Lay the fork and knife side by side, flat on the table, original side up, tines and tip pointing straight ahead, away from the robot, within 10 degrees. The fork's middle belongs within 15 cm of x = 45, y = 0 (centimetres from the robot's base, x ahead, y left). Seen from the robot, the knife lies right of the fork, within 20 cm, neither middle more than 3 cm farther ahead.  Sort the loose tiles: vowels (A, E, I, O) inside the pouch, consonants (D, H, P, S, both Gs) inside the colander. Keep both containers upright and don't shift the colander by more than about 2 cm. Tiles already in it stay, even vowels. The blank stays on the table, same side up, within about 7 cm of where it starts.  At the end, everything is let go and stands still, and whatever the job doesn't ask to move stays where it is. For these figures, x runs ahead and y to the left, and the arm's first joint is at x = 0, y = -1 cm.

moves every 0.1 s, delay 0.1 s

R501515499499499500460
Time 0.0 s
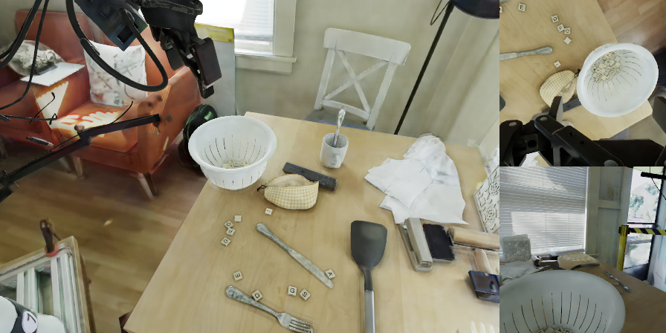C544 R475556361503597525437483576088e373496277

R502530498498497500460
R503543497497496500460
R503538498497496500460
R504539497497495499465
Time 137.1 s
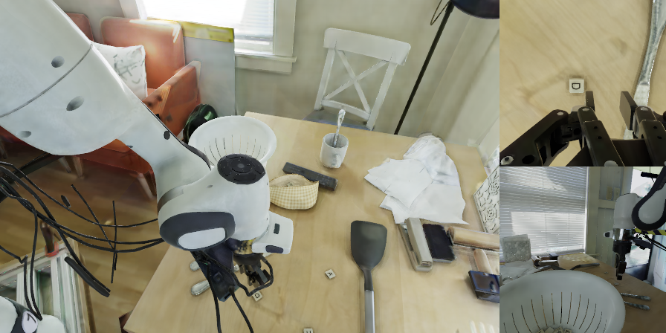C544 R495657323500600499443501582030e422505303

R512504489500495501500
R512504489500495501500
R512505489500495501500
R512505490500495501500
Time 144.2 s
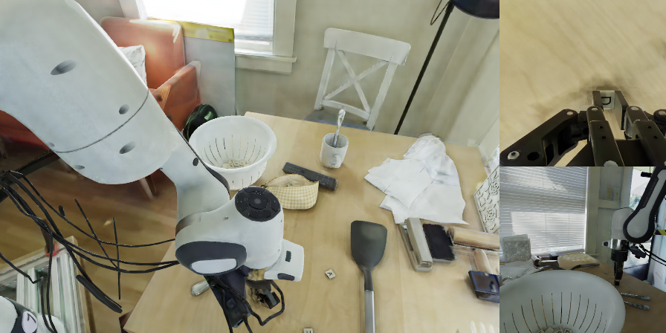C544 R500669317499600500445500583017e433513305

R501495500
R500489501
R498474510
R494461519
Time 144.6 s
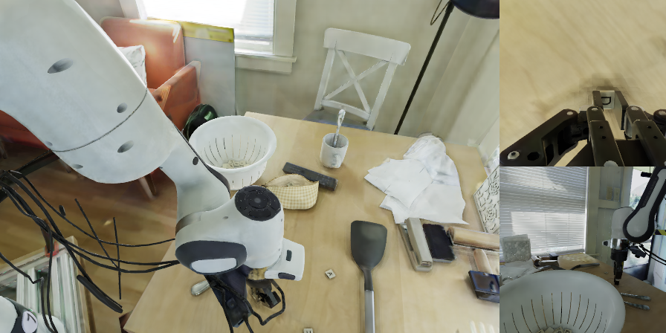C544 R501668317500600500444500583017e431512305

R488452537
R483448551
R479449559497502501490
R478452560496502501490
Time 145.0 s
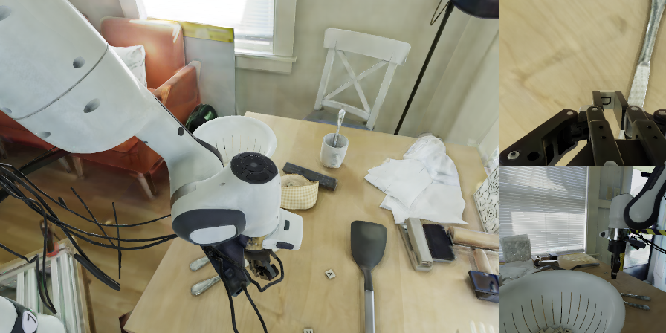C544 R499653332500600503443498582017e422506304

R480454558496503501490
R484456556496503501490
R487457556496503501490
R489458556496503501490
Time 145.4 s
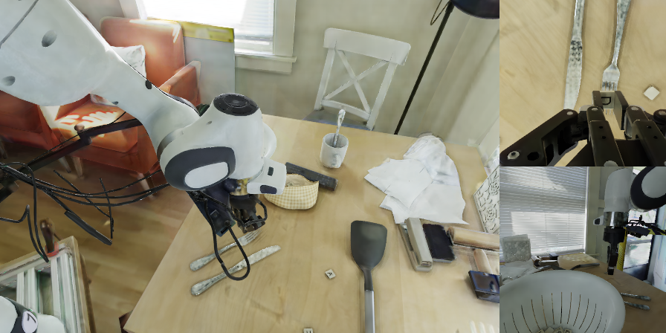C544 R493641350500600503443497582017e413502305

R491464551496503500490
R493471545495503500490
R494476540495503500490
R497484528495503500490
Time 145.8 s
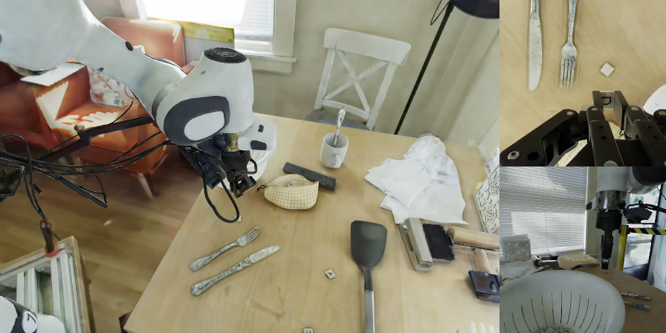C544 R489630367499600504443497582017e409500305

R497488530495503500490
R497491533495503500490
R496493540495503500490
R498497533495503500490
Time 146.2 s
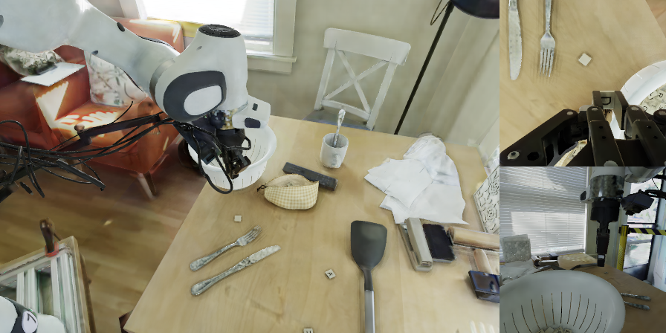C544 R486624378499600504443496582017e408501307

R499505535494503500490
R499512537494503500490
R499516541494503500490
R498525542494503499490
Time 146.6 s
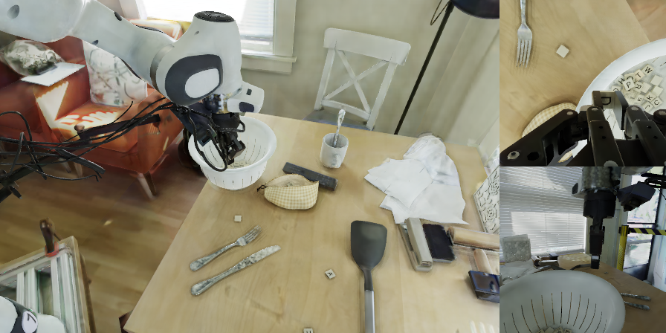C544 R483623388499600504443496582017e409502311

R499533541494503499490
R500539539494503499490
R504534530495503499490
R506537529496503498490
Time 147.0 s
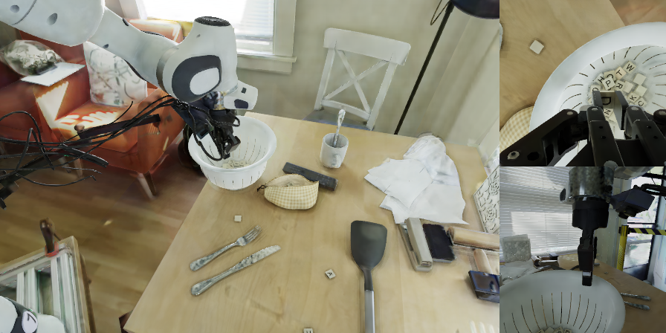C544 R479631400497600503443496582017e413507319

R506540529496503497490
R504543530496503497490
R504538526496503497490
R504537523496503497490
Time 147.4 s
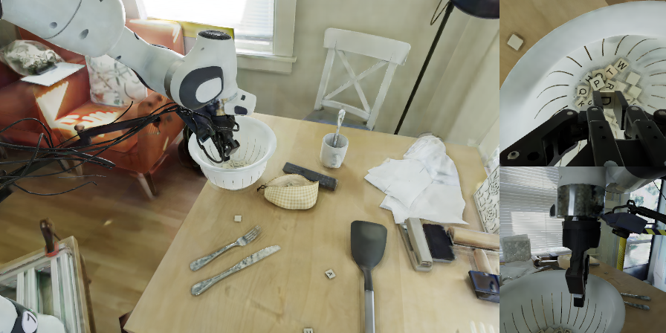C544 R478640407497600502443496582017e417512326

R506534519497503497490
R507531516497502497490
R507529513497502497490
R507526510497502497490
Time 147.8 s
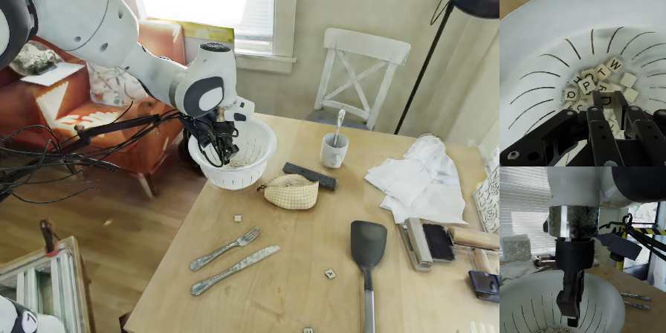C544 R478647410497600502443497582017e419516330

R506523509497503497490
R506521508497503498490
R505519507497502498490
R505517507497502498490
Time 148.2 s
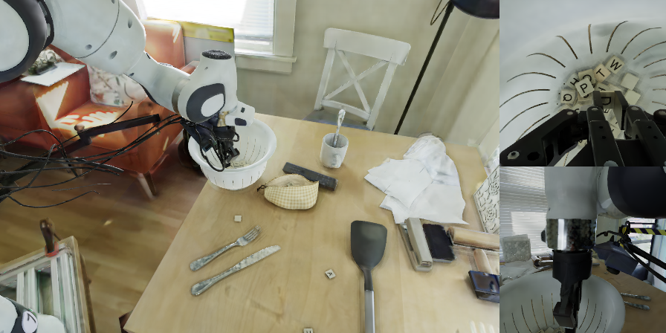C544 R478651411497600502443497582017e420518332

R505517506497502497490
R505518505497502497490
R505516505497502497490
R505514504497503497490
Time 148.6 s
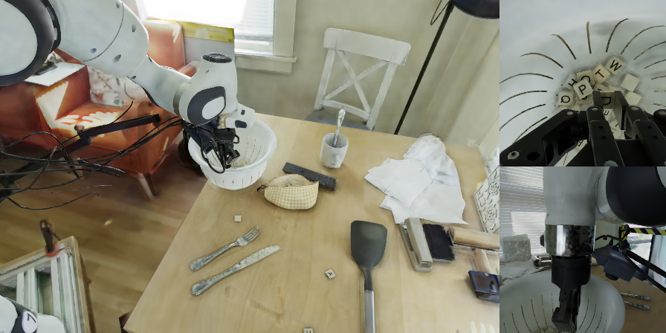C544 R478653412497600502443496582017e421520333

R505512504497503497514
R505510504497502498513
R505510504497502498513
R505510504496502498505
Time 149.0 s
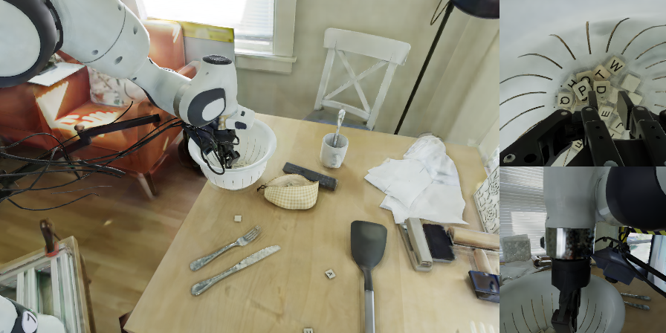C544 R478654412497600502443497582028e421520334

R504509503497502498500
R503507502497502499500
R503504500
R503500498
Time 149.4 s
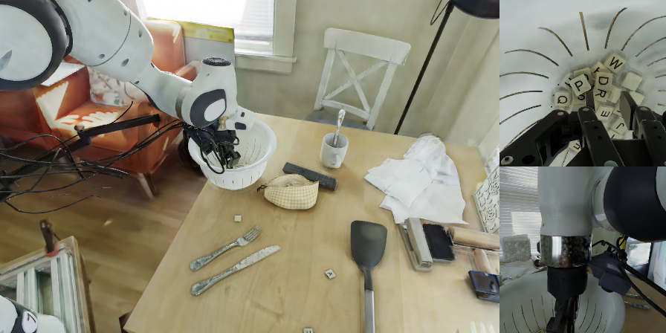C544 R479656414499600500444499583030e422522336

R502498497
R500497497
R499497497
R498498498
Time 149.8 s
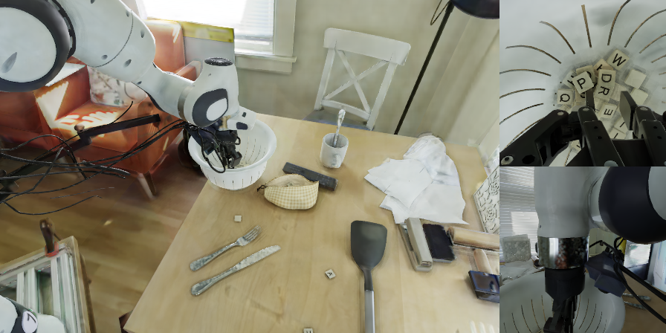C544 R480656413499600499445500583030e422523336

R498498498
R498498498
R498498498
R499498498
R499498498
R499492498
R500487497
R508467489
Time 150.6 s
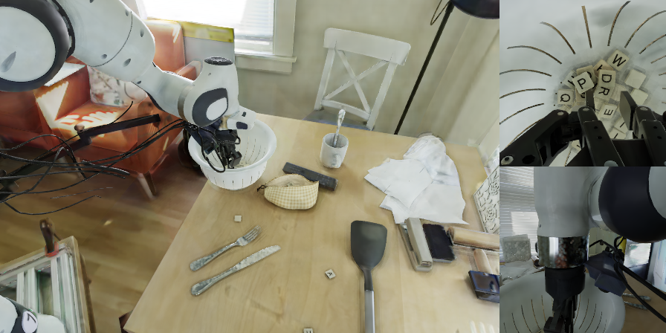C544 R480656413499600499445500583030e422522336

R515449481500502500500
R525438471
R530433464501503500500
R535439456501502500500
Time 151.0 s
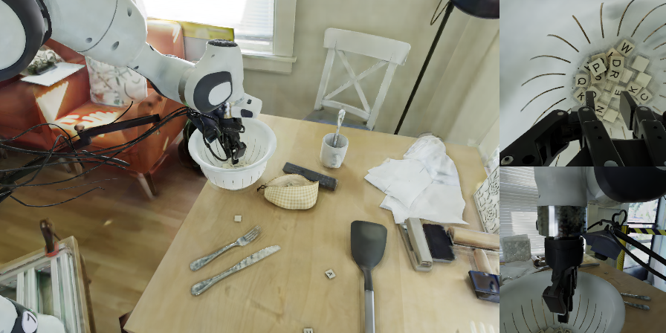C544 R486642409500600498448501585030e420517331

R537448451501502501500
R534465453
R530480457501500501500
R527490462
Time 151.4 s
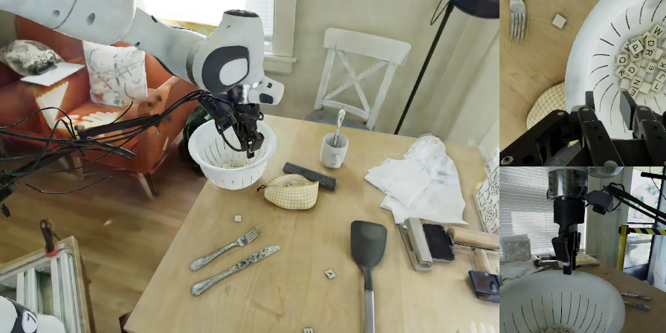C544 R499625393501600498453502588030e419510321

R524501465502499502500
R524508466502499502500
R525512466502500502500
R519511475503499501500
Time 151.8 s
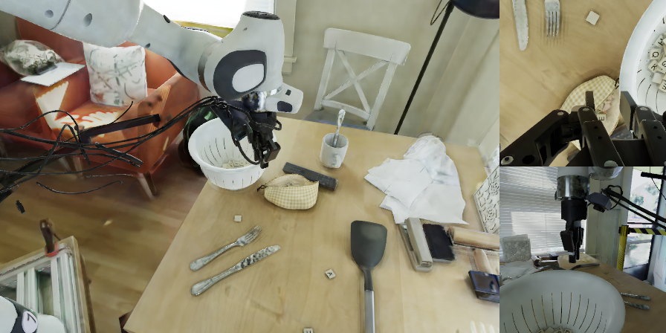C544 R507625381500600496455503589030e420509317

R521515477503499501500
R522519478504499501500
R527523475504500500500
R524522481504500500500
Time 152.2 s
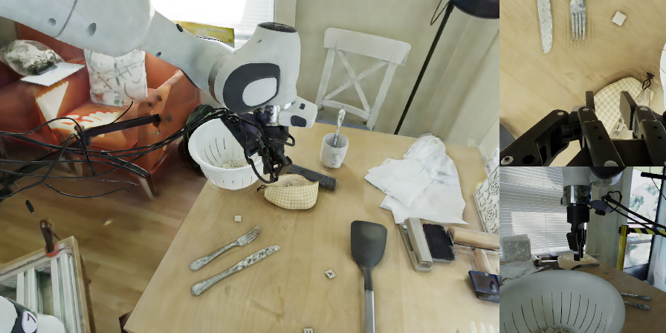C544 R512627372499600496456504590030e422509316

R525524481504500500500
R526526481505499500500
R529528478505499500500
R525525483504499500500
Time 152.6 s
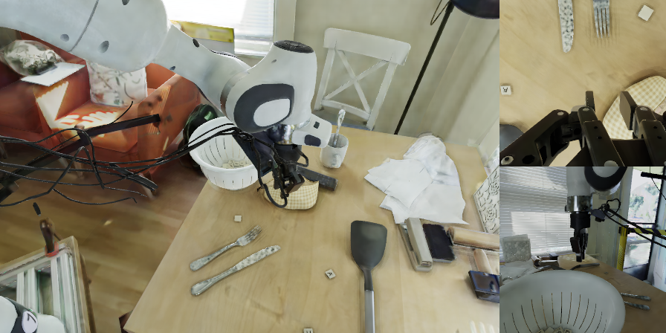C544 R518633362499600496459503591030e426511315

R526526481504500500500
R528527481504500500500
R532528479504500499500
R529524485504499499500
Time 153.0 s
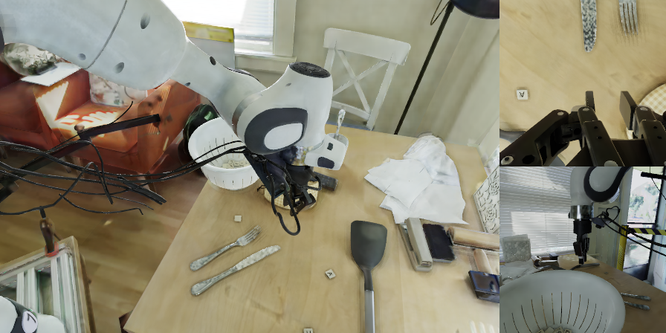C544 R523638355498600496460503592030e429513314

R530525484504499499500
R531527483504500499500
R534529479504500499500
R531526483504500499500
